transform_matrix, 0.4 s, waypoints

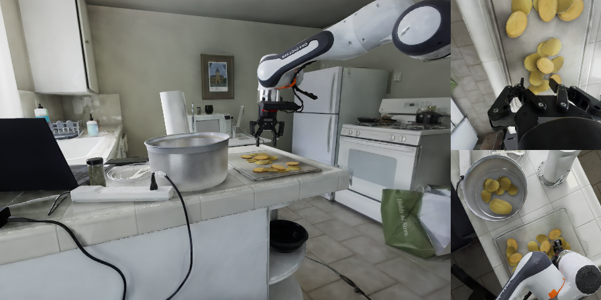R 737 -100 61, 1 6 -100, 58 81 6, 69. Camera 219 692 243, 67 -71 -21, -73 -68 -3
matrix: -0.812 0.584 0.012 0.737 0.584 0.810 0.061 -0.100 0.026 0.057 -0.998 0.061; gripper: 0.069

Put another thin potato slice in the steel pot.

matrix: -0.817 0.576 0.044 0.751 0.577 0.814 0.059 -0.104 -0.002 0.073 -0.997 0.055
